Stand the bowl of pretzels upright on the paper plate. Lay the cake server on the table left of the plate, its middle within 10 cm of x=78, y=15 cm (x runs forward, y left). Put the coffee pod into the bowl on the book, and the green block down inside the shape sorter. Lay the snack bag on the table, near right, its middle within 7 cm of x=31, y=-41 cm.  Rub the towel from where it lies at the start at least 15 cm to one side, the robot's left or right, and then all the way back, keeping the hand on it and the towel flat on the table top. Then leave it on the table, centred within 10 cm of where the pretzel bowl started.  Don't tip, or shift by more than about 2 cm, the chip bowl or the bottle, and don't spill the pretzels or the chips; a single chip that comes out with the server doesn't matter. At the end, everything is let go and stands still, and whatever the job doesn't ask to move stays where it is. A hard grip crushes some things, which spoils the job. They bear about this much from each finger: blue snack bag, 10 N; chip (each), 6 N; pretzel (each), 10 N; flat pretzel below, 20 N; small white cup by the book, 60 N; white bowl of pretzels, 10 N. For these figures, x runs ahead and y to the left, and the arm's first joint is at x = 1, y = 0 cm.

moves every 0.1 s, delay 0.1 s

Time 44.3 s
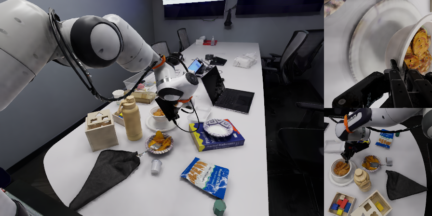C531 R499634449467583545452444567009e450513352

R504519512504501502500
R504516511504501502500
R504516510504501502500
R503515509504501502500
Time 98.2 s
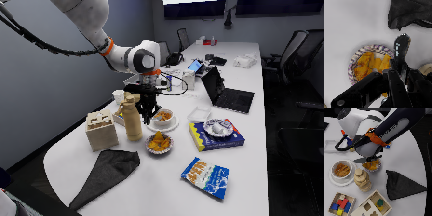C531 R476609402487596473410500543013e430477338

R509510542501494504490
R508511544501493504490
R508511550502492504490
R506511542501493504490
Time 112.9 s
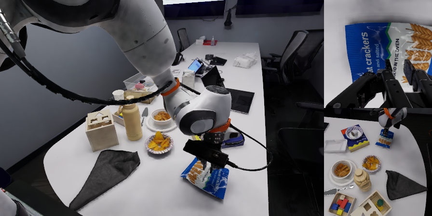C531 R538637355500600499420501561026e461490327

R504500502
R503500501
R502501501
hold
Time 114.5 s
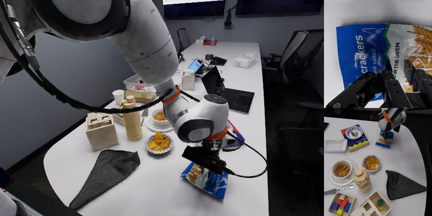C531 R536645356500600500420500560026e464495328

R502511501
R502509500
R501509500
R501509491
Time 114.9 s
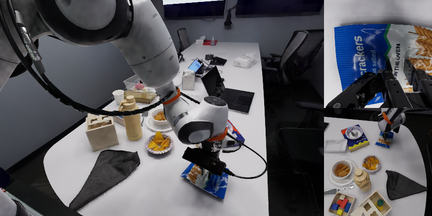C531 R537646356500600500420500560026e465496328

R502509482
R503508469
R502509457
R500508450
R498507448
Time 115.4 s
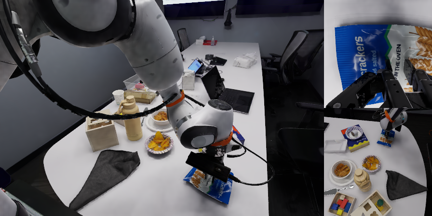C531 R540647350501600500420501560026e466496325

R495505449
R494503450
R492501451
R491501450
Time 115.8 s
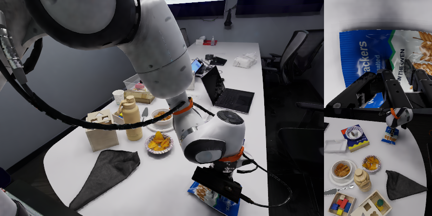C531 R543649334502600500420501560026e470496318

R491500451
R491500454
R490499465
R490499471
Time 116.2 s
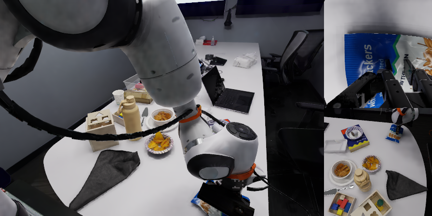C531 R544649322501600500420501560026e472495313

R489498475
R489498478
R489498479
R490498482
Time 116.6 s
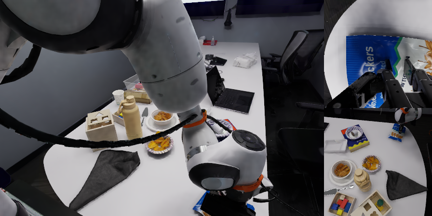C531 R545649316501600500420501560026e473495309

R490498484
R490498486
R489498486
R489498486
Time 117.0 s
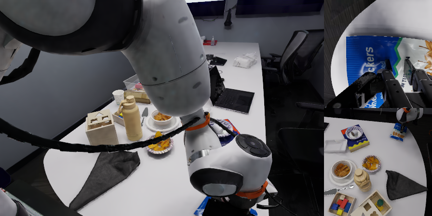C531 R545649312501600500420501560026e474495307

R489498486
R489498489
R489498492
R489498494
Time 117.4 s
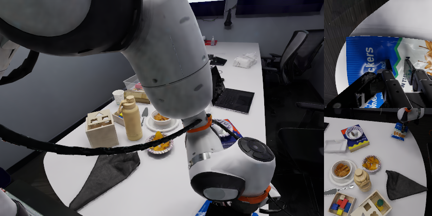C531 R545649310501600500420501560026e474494306

R489498496
R489498496
R492498498
R495498499
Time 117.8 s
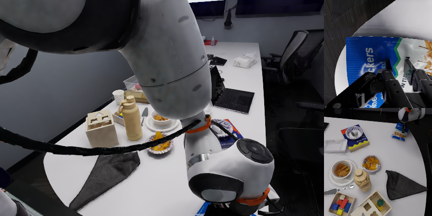C531 R543649308501600500420501560026e474494306

R499498500
R501498501
R503498501
R503498501
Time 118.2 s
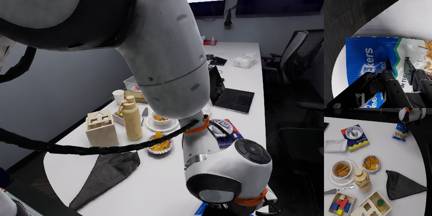C531 R541649308500600500420500560026e473493305

R503498501
R503498501
R503499501
R502499500
R502500500
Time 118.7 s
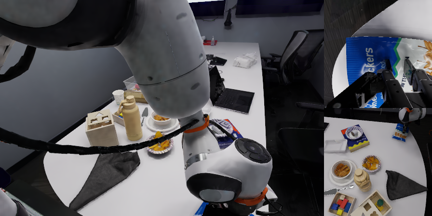C531 R542649308500600500419500559026e473493305

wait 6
R501485501
R501470501
R489452506500499501500
R475439510500498502500
R458449514500497502540
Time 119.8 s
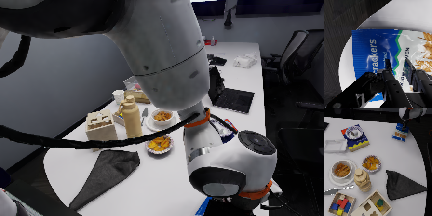C531 R544642310502600501419501559026e470489305

R447464518499497502540
R440479520499497502540
R451490514498498502540
R455495513498499501533
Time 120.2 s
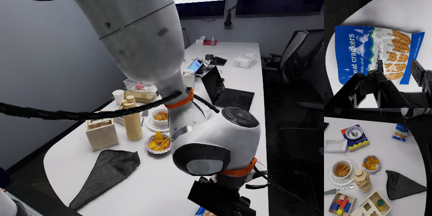C531 R533631316500600501418499557051e461478305

R457497513499499500524
R454497516499499500515
R462496513499499499506
R461495515
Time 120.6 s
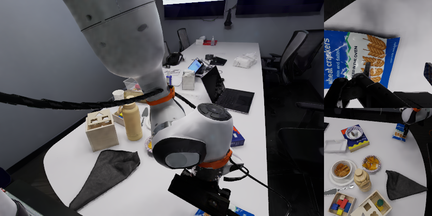C531 R521632321499600500417499555080e456475307

R459495517500499499500
R455496519
R462496515500499499500
R461495516
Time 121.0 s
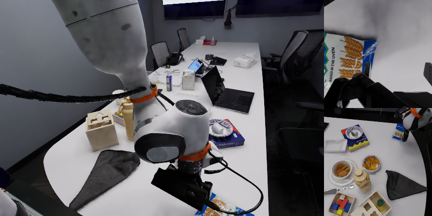C531 R511632326499600500416499554080e452472310

R460495516500499499500
R456495519
R464495515
R463495515500500500500
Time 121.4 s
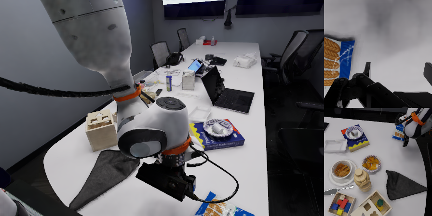C531 R500632332500600500414500552080e448470312

R461495516500499500500
R457496518
R464496515
R463495515
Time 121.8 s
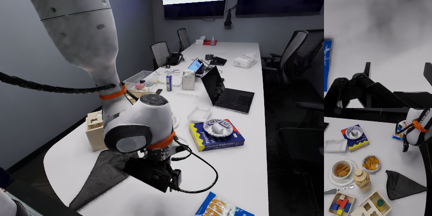C531 R489632337499600500413499550080e444469314

R462495516500500499500
R458495518
R465495514
R464496515501500499500
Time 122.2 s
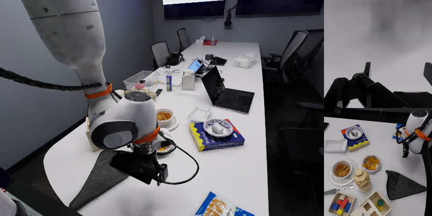C531 R479632343499600499413499548080e440468317

R463496515
R459496517501500499500
R467496513
R465496514500500499500
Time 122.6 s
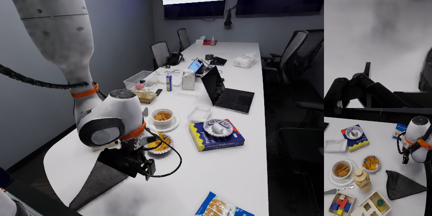C531 R468632349499600500412499547080e436467320

R464496514
R460496517500500499500
R467496513
R466496514
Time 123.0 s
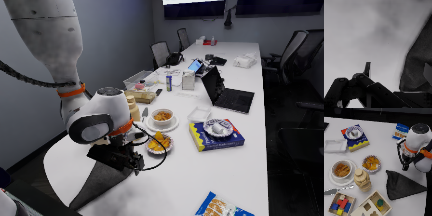C531 R456633355499600500411499545080e430467323

R465496514500500499500
R461496517
R468496513
R467498514500500499500
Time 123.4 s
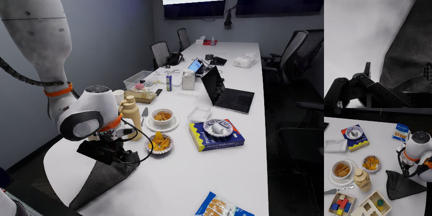C531 R446633360499600500410499544080e426467326

R466500514500500499500
R462502516500499499500
R470502513
R475514511
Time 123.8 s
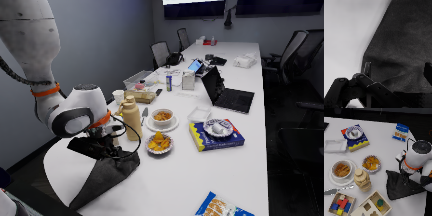C531 R436633365499600500409499542080e420467329

R482524509
R486531508
R489534507
R492530506
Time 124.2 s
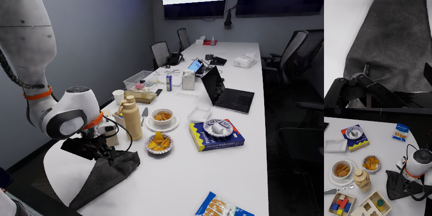C531 R428637368499600501409499541080e418471334

R497527504
R500523503
R503520502
R503518501
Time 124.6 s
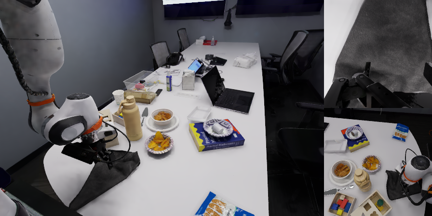C531 R426643369499600500409499541080e420476340

R504517500
R503517499
R503516499
R503515499
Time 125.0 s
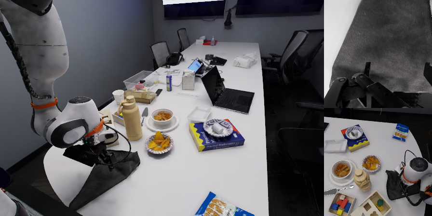C531 R426646369499600500409499542080e421479343

R504511499
R504509499
R504506499
R504505499
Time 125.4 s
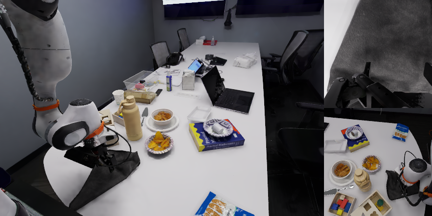C531 R426648369499600500409499542080e422481345

R503505498
R503505498
R503505498
R503504498
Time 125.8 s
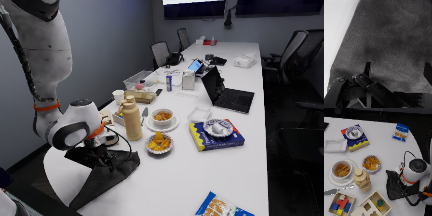C531 R427649369499600500409499542080e423481346

R503502499
R502501500
hold
hold
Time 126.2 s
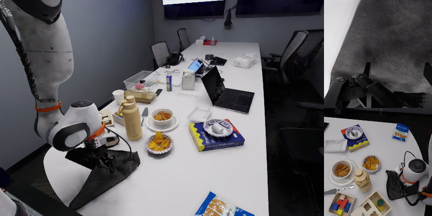C531 R427649369499600500410500544080e423482346

hold
hold
hold
hold
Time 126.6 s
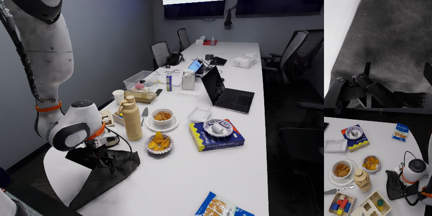C531 R427649369500600500410500543080e423482346

hold
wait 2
R500503499
R500507499
R500510499
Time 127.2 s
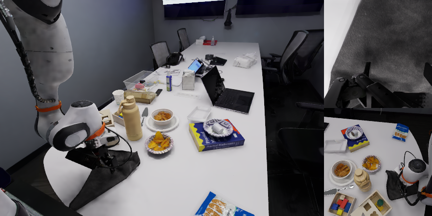C531 R427650369500600500410500543080e423483347

R500513500
R500513500
R500513501
R500513501
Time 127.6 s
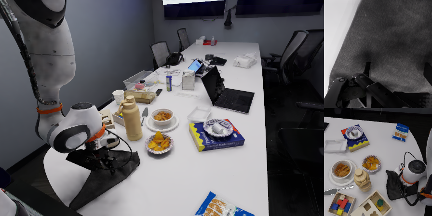C531 R427652369500600500410500543080e423485348

R500512501
R500510501
R500509501
R500509501
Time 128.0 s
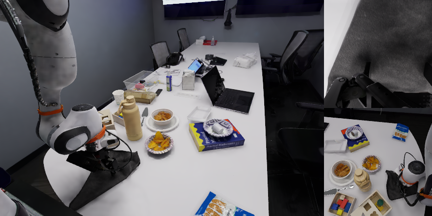C531 R427653369500600500410500543080e424486349

R500509501
R500509501
R500509501
R500509501
R500509501
R505508497
R510508493
R520508488
R528508483
R535508478
R537508475
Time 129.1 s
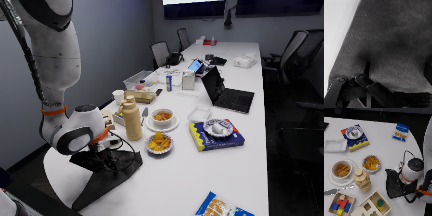C531 R433653367500600501410500543080e429486347

R537508474
R536508474
R535508473
R535508473
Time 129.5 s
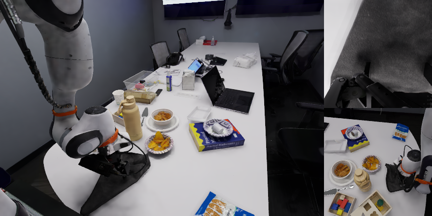C531 R442653364500600501410500543080e436486344

R536508472
R537508471
R537508471
R538508471
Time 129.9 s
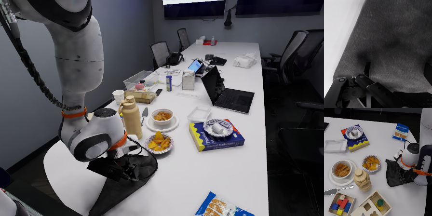C531 R453653359501600502410500543080e443486340

R537508472
R537508473
R536508474
R536508475
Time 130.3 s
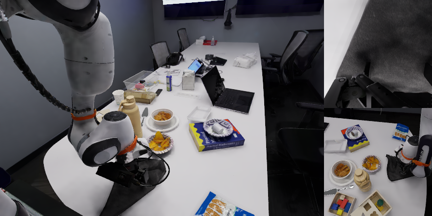C531 R462653354501600502410500543080e449486336

R537508476
R537508476
R532508478
R527508480
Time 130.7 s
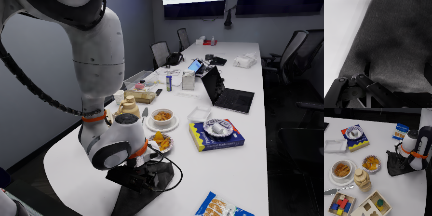C531 R472653349501600502410500543080e454486331

R511508488
R497508495
R482508503
R471508508
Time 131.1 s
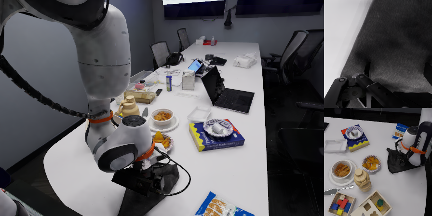C531 R476653347501600501410501543080e456486329

R461508513
R452508516
R445508517
R442508517
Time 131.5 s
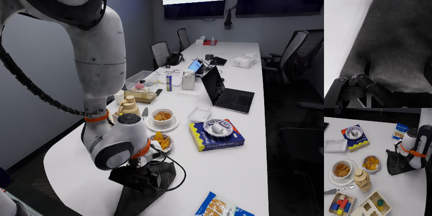C531 R472653350502600501409502541080e453486332

R440508516499501503500
R441508515499501503500
R443508514498502503500
R446508513498502502500
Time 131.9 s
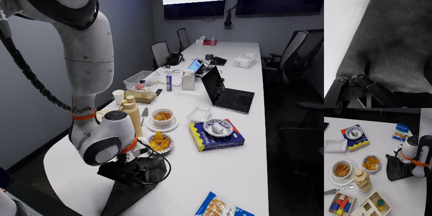C531 R460653356502600501409501540080e446486337

R447508513498502502500
R446508513499502502500
R446509513499502503500
R447509512499502503500
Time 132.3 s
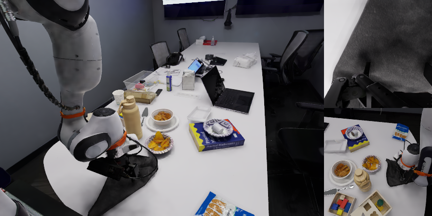C531 R449653361502600501408501540080e439486342

R450508512499503502500
R453508510499503502500
R461508507498503501500
R465508506499502501500
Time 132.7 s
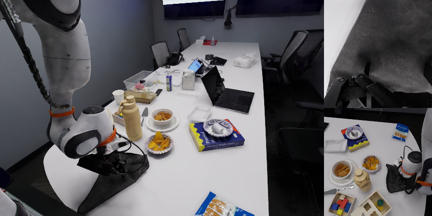C531 R438653365501600501409501540080e433486346

R469508505499502501500
R472508505499502502500
R474508504499503502500
R477508504499503502500
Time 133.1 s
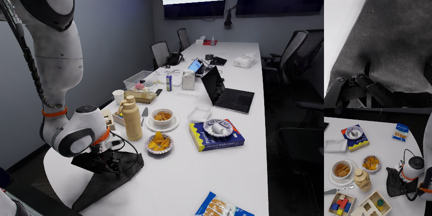C531 R432653367501600501408501540080e428486348

R479508504499503501500
R479508504499503501500
R478508504499502501500
R478508504499502502500
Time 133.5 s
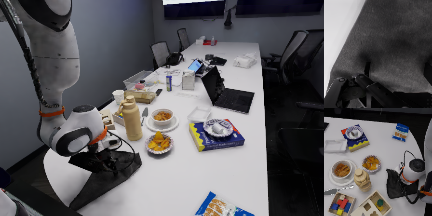C531 R430653368502600501409501541080e426486349

R481508503499502502500
R484508502499503502500
R487508500498503502500
R487508500498503502500
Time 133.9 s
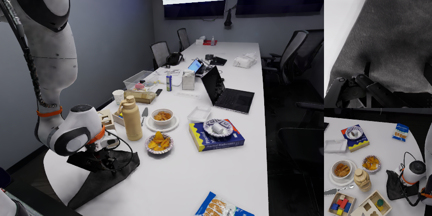C531 R428653369501600501408501540080e424486349

R487508500498503502500
R488508500498503502500
R488508500498503502500
R488508500498503502500
R494508498498502502500
R501508495
R512508491498500502500
R522508487
R532508483498498502500
R540508478498498501500
R544508474498497501500
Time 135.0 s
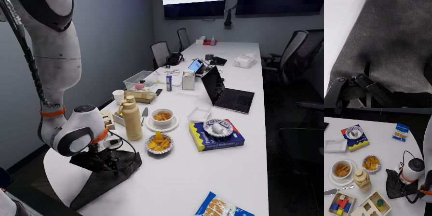C531 R432653368501600502408500539080e428486348

R544508471498497501500
R542508469497497501500
R541508468497498501500
R539508468497498501500
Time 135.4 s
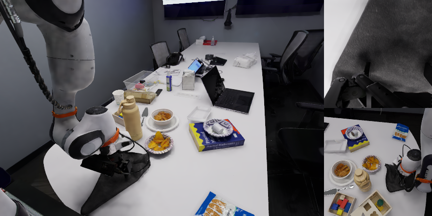C531 R444653365501600503407500537080e436486344

R538508468497497501500
R538508467497497501500
R538508467497497502500
R538508468497497502500
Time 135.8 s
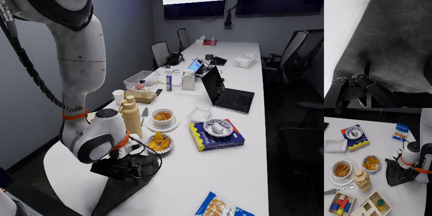C531 R454653359502600503406501535080e443486340

R538508469497497502500
R538508470497497502500
R537508471497497502500
R538508472497497502500
